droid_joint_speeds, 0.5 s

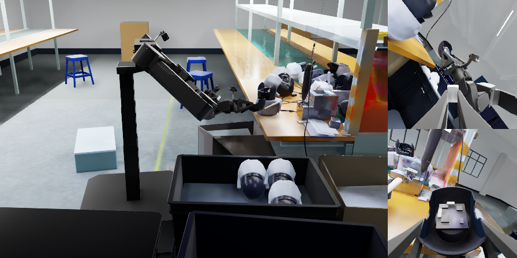R joints -50 37 94 -97 -24 -89 21, 632 -250 111, 95 -29 12, -31 -87 38, 69. L joints 43 -39 -87 92 100 -31 23, 508 19 79, 47 -85 25, -58 -9 81, 12. Torso joints 121. Base. Camera 99 -2050 658, 12 93 -34, 99 -13 0

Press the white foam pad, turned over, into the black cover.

[0.42, -0.13, -0.27, 0.64, 2.54, 0.58, 1.32, 0.43, 0.00, 0.00, 0.00, 0.00, 0.00, 0.00, 0.00, 0.95, 0.000, 0.000, 0.000, 0.000]
